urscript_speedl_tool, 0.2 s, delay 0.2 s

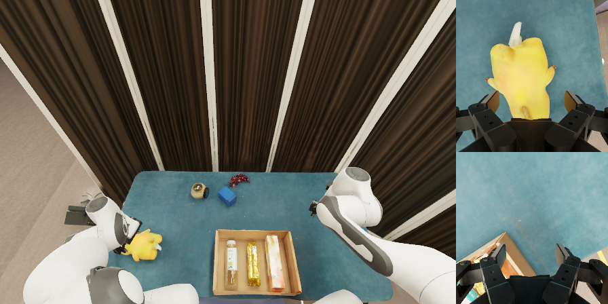R 407 846 389, 0 100 0, 85 0 -53, 66. L -439 956 338, 2 100 -1, -29 -1 -96, 85. Camera 1120, 0 73 68, 100 0 0

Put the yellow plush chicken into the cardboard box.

speedl(in_tool([0.000, 0.000, 0.000, 0.00, 0.00, 0.00]), a=5) # right
rq_move(57) # right
speedl(in_tool([-0.069, 0.003, 0.014, -0.03, -0.02, -0.18]), a=5) # left
rq_move(0) # left
